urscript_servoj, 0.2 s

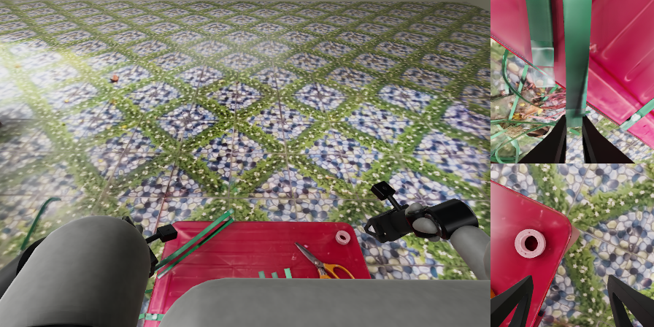R joints 23 49 10 -125 14 58 -29, 425 -317 103, 40 17 -90, 41 -91 1, 65. L joints 22 62 -6 -124 -16 59 -63, 308 327 49, -12 -11 -99, -73 -66 17, 13. Torso joints 505. Base. Camera 63 60 733, 69 1 -72, 1 -100 0
servoj([0.4065, 0.8523, 0.1773, -2.1792, 0.2454, 1.0109, -0.5076]) # right
rq_move(70) # right
servoj([0.3789, 1.0815, -0.0991, -2.1563, -0.2866, 1.0309, -1.0938]) # left
rq_move(219) # left
set_torso([0.505])
set_base([0.000, 0.000, 0.0000])

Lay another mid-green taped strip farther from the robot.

rq_move(69) # right
servoj([0.4132, 1.1485, -0.1097, -2.2021, -0.3097, 0.9394, -1.0826]) # left
rq_move(225) # left
